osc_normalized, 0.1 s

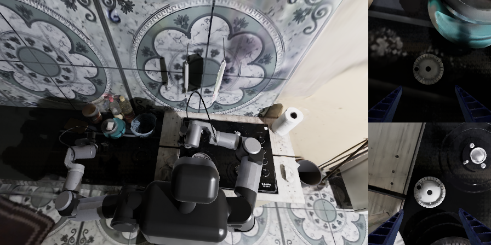R 409 -2 176, 33 9 -94, 28 -96 1, 85. L 363 580 68, 49 11 -87, 22 -98 0, 86. Camera -98 5 1267, 51 3 -86, 8 -100 1

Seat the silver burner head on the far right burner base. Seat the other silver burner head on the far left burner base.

[0.018, 0.006, -0.073, 0.000, 0.000, 0.000, -0.67, 0.036, 0.005, -0.066, 0.000, 0.000, 0.000, -0.67]
